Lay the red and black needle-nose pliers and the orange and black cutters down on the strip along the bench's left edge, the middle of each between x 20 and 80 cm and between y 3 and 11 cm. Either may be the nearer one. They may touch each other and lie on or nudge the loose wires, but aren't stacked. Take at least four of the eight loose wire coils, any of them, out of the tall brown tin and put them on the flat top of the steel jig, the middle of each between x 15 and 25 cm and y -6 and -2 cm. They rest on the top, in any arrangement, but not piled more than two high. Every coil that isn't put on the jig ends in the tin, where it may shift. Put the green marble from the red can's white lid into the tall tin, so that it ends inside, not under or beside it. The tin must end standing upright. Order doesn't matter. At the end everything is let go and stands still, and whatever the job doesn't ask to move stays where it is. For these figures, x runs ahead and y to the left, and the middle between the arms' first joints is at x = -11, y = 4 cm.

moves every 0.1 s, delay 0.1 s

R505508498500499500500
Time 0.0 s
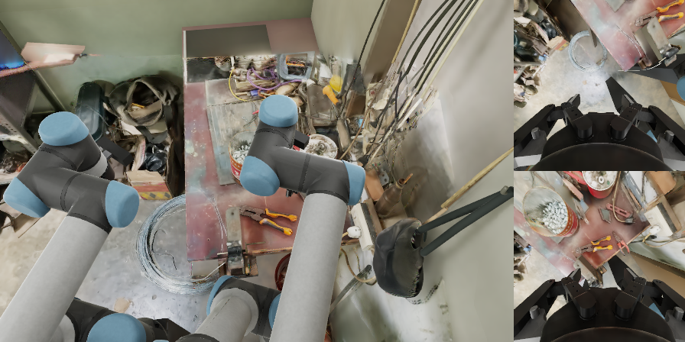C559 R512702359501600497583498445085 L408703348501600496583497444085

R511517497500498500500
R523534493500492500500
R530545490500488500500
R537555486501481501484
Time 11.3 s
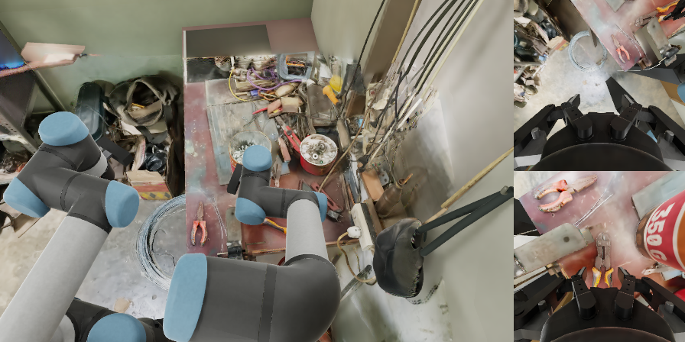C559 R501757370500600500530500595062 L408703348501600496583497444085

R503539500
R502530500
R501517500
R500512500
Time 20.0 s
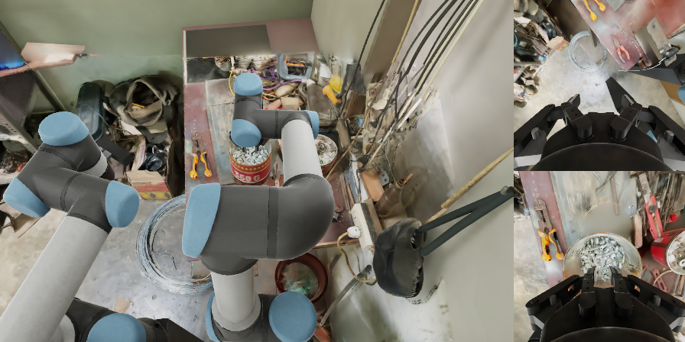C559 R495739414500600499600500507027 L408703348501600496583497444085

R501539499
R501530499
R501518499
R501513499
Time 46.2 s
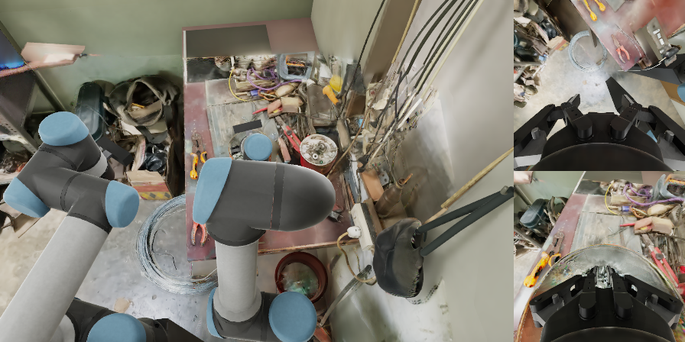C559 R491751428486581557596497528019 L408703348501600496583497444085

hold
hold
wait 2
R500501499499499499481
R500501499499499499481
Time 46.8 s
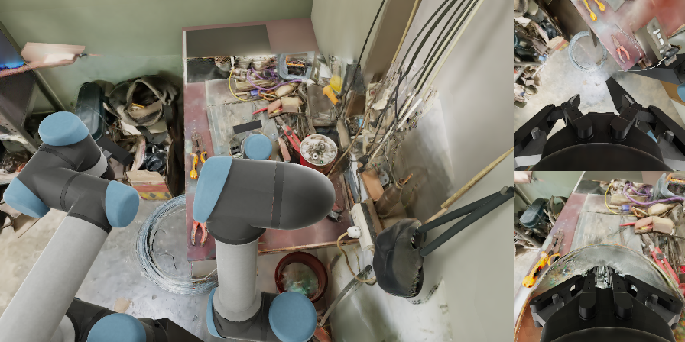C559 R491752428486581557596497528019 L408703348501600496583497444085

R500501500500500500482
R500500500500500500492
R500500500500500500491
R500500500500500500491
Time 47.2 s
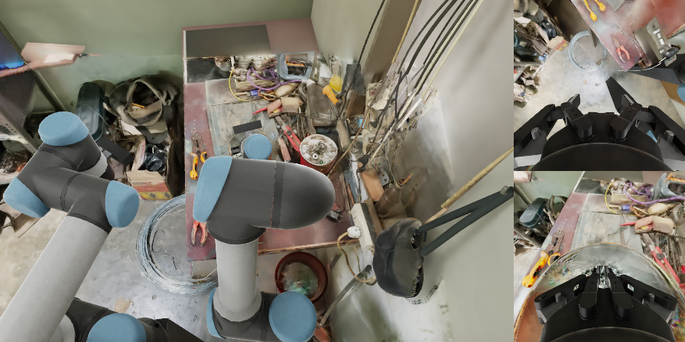C559 R491752428486581557596497528009 L408703348501600496583497444085

hold
hold
hold
hold
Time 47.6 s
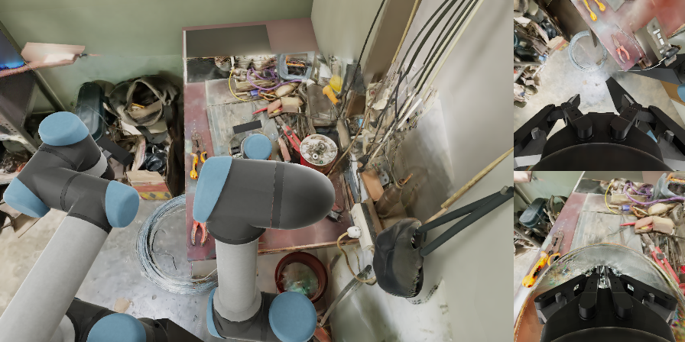C559 R491752428486581557596497528009 L408703348501600496583497444085

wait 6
R502491493
R503482487
R505464473
R506452465500501500491
R504445451500503500491
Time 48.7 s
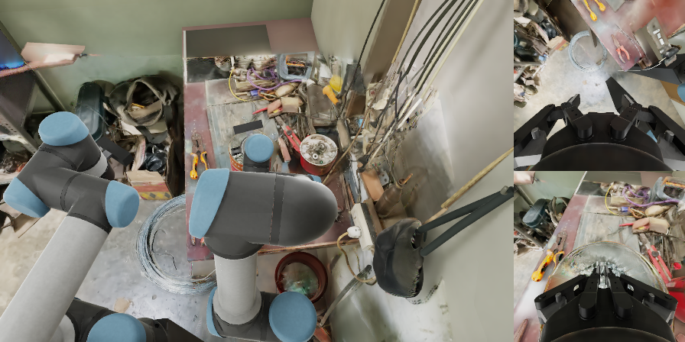C559 R492745422486581557596497528009 L408703348501600496583497444085

R501446446500504499491
R494456437500506499491
R489464434501506499491
R483481428501507500491
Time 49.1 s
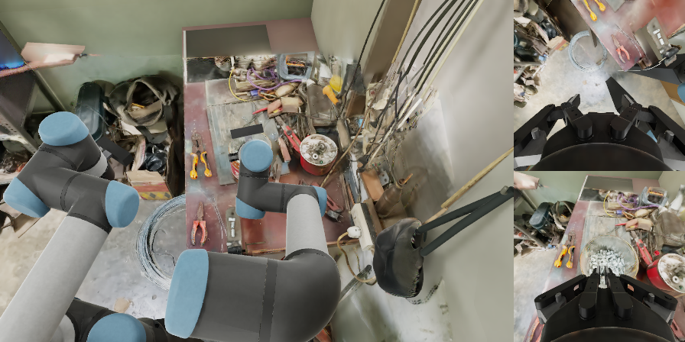C559 R492727402489581557597497522009 L408703348501600496583497444085

R480491427501506500491
R478510429500506500491
R478520432500506500491
R481538445500505500491
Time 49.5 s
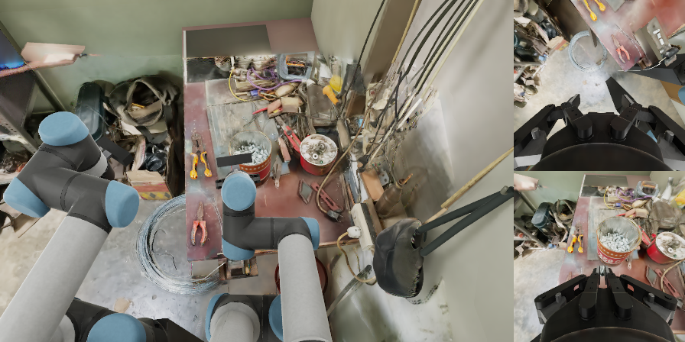C559 R485726376494581558599497515009 L408703348501600496583497444085

R485545456501504500491
R492543477
R496534489
R500521499
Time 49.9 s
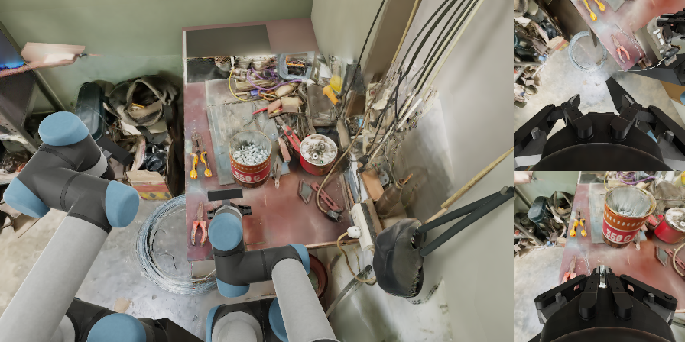C559 R480741362496581559599497510009 L408703348501600496583497444085

R500515499
R501505500
R500502500
hold
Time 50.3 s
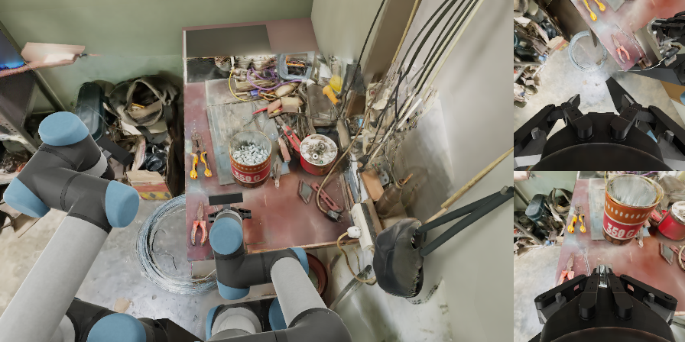C559 R480746362496581559599497510009 L408703348501600496583497444085

hold
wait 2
R500499501500500500514
R500500501500500500509
R500500500500500500509
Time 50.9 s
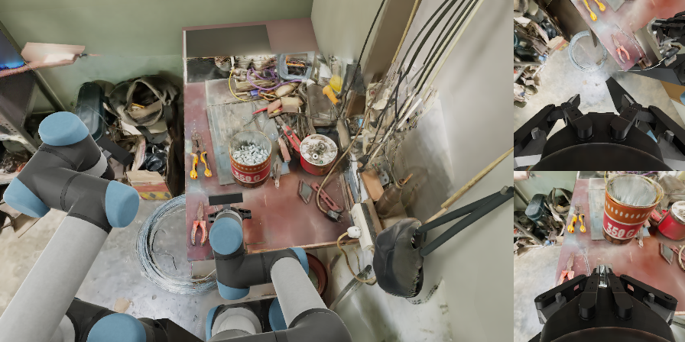C559 R480746362496581559599497510013 L408703348501600496583497444085

R500500500
hold
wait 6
R501491501
R502482501
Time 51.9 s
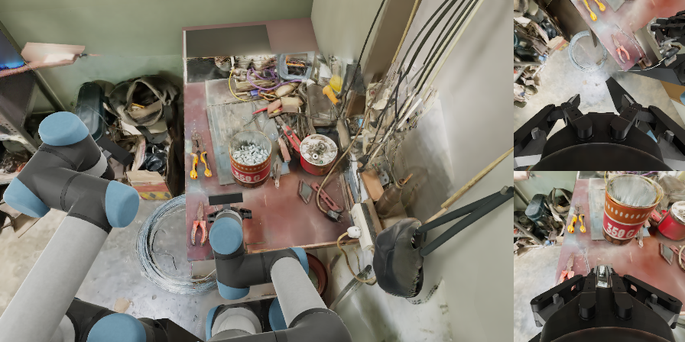C559 R480746362496581559599497510018 L408703348501600496583497444085

R516475511498500500500
R529477519496500500500
R547481531491500499500
R554485536487500499500
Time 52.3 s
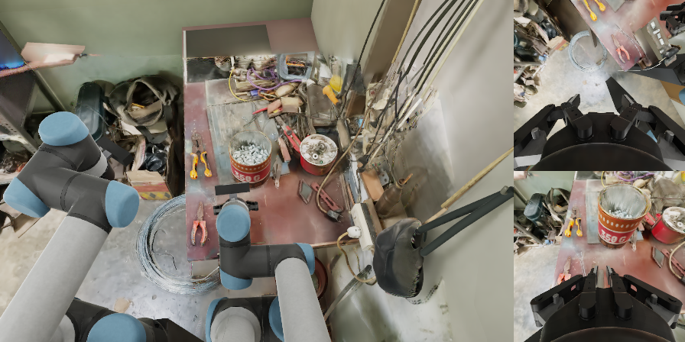C559 R487739366497583555599497510018 L408703348501600496583497444085

R561490540483500499500
R562492540482500499500
R562495540480499498500
R562496540479499498500
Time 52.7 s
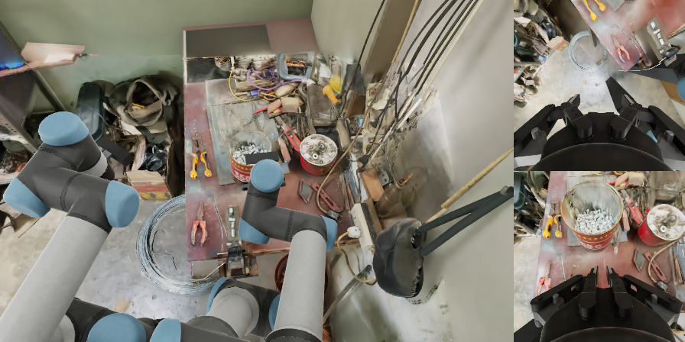C559 R508735380498593537599498511018 L408703348501600496583497444085

R562498539478499498500
R563499539479500499500
R563499539480500499500
R563499539482500499500
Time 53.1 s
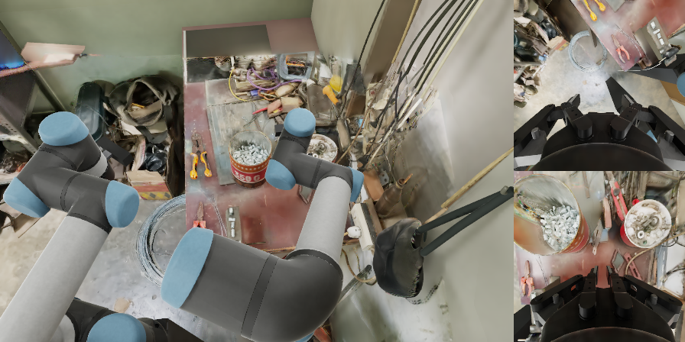C559 R529735394500599511599499513018 L408703348501600496583497444085

R560500538485500499500
R558500537487500499500
R546501529492500499500
R535501522495500499500
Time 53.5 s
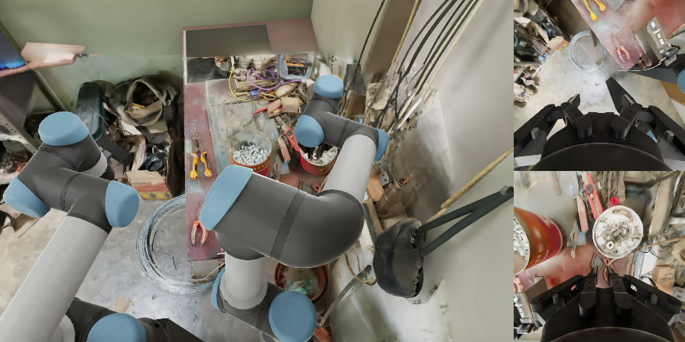C559 R550734408501600492599500513018 L408703348501600496583497444085

R518501510
R509500505
hold
hold
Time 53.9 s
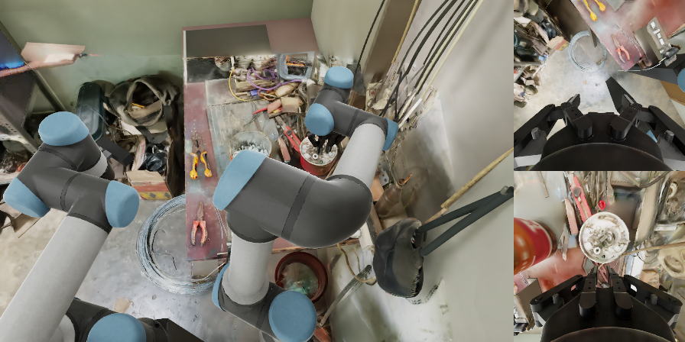C559 R557735412502599489599500513018 L408703348501600496583497444085

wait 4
R500506500494499500500
R501513500488498499500
R501518502475497498500
R502519503466497496500
R501518504463496496500
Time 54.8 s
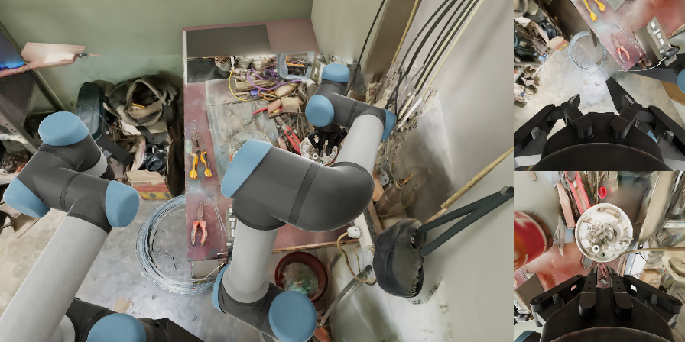C559 R558739412504595470599501515018 L408703348501600496583497444085

R502518503466496496500
R500522502478498498500
R499526502488499499500
R498522501
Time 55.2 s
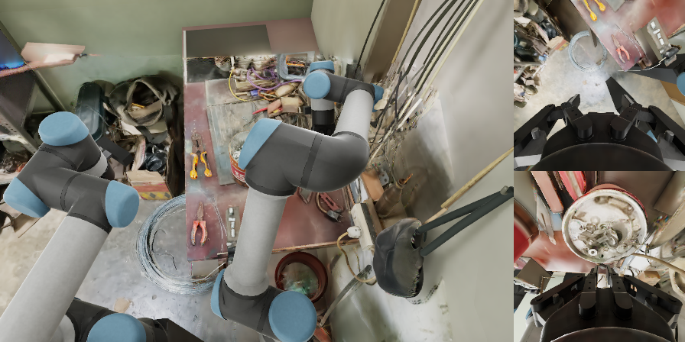C559 R559747413509577437598503518018 L408703348501600496583497444085

R498515501
R498507500
R498505499
R498502499
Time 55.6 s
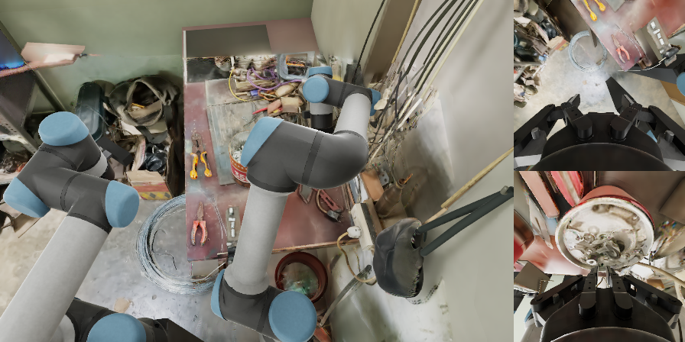C559 R559750413509577437598503518018 L408703348501600496583497444085

R498502499
R498502499
R498502500
R499501500500500500482
R499500500500500500482
R499500500500500500483
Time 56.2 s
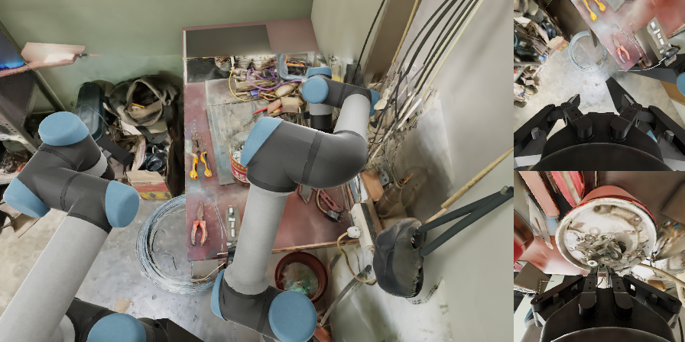C559 R558751413509577436598504518015 L408703348501600496583497444085

R499500500500500500488
R500500500500500500488
R500500500500500500488
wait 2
R499488500
R499475500
R487455501506500501490
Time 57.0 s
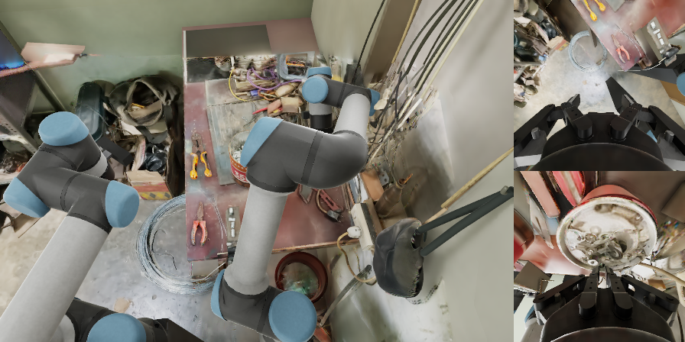C559 R558748413509576436598504518012 L408703348501600496583497444085

R475443502511500501490
R453441502518500502490
R441448502521500503490
R428462502524499504490
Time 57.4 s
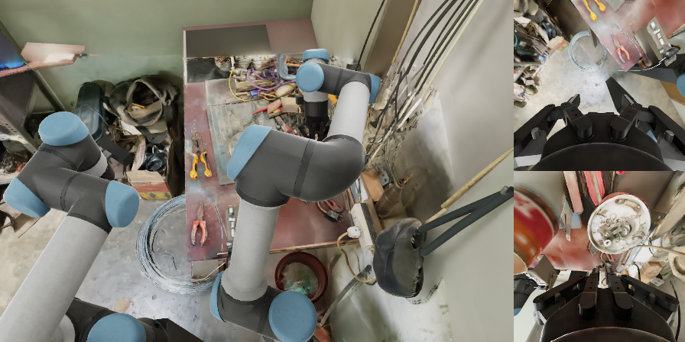C559 R547732413508585447598503519012 L408703348501600496583497444085

R425470503525499503490
R421486503525499503490
R420495503524500503490
R424517503521500503490
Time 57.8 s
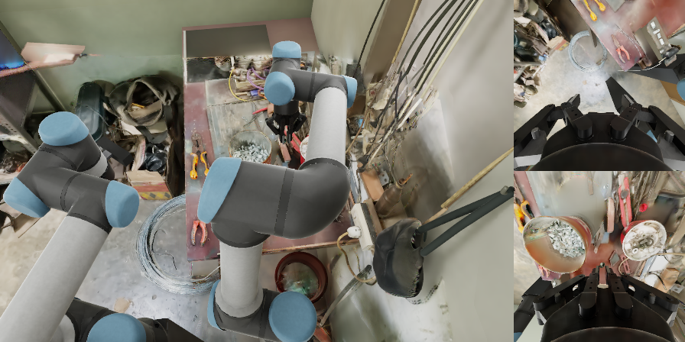C559 R520723414504597475598501520012 L408703348501600496583497444085

R429530503519500503490
R450550502514500502490
R466558501511500502490
R487553500505500501490
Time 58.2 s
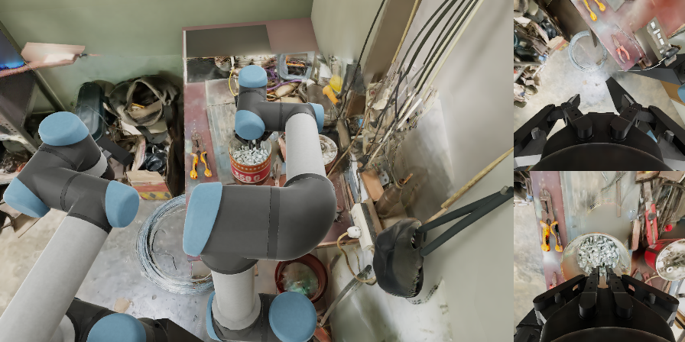C559 R498736415501600497598500521012 L408703348501600496583497444085

R494541500
R500523500
R500516500
R500506500
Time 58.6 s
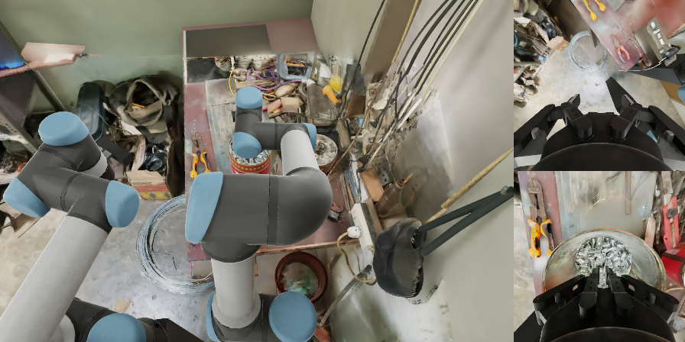C559 R495750415500600500598500521012 L408703348501600496583497444085

R500503500
hold
hold
R500500500500500500514
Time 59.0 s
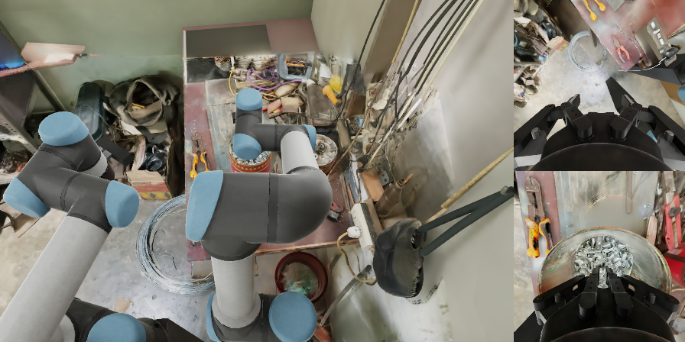C559 R495751415500600500598500521012 L408703348501600496583497444085

R500500500500500500512
R500500500500500500512
R500500500500500500505
hold
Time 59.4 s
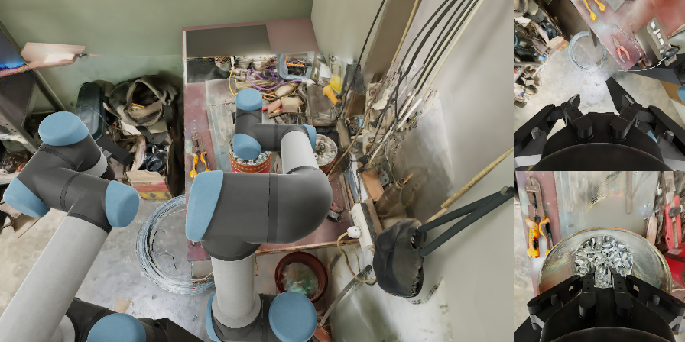C559 R495751415500600500598500521024 L408703348501600496583497444085

hold
hold
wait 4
R500490500
R500479500
